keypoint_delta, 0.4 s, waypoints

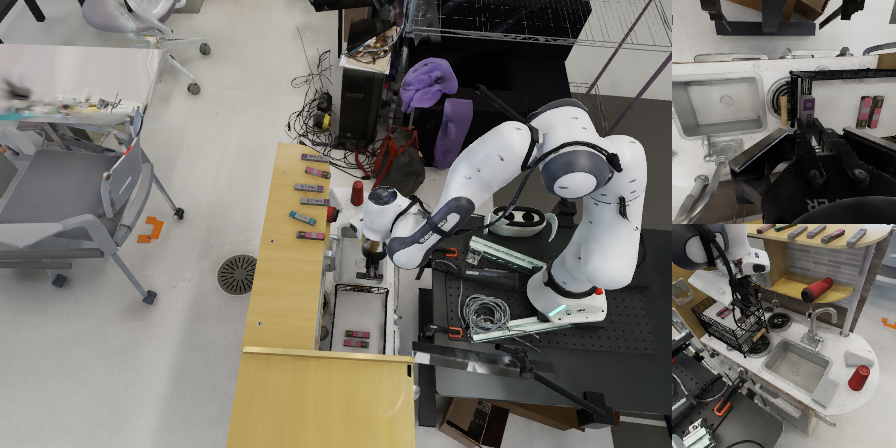R 104 1246 570, -2 99 -16, -10 -17 -98, 18. Camera 1469, 0 86 51, 100 0 0

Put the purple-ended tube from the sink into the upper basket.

R475456384499497491503505526
